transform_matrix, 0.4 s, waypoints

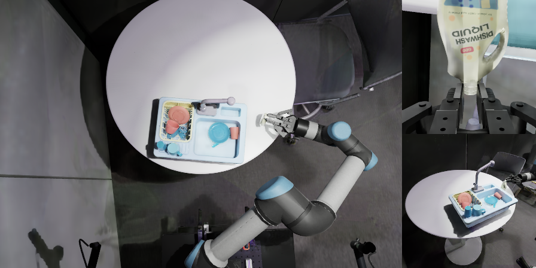R 672 -225 125, 35 94 -1, -93 35 -9, 13. Camera 413 88 1475, 15 -1 -99, -5 -100 0
matrix: 0.076 -0.935 0.348 0.672 -0.043 0.345 0.938 -0.225 -0.996 -0.086 -0.014 0.125; gripper: 0.013

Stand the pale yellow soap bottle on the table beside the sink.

matrix: -0.001 -0.926 0.378 0.675 0.000 0.378 0.926 -0.234 -1.000 0.001 0.000 0.110; gripper: 0.000
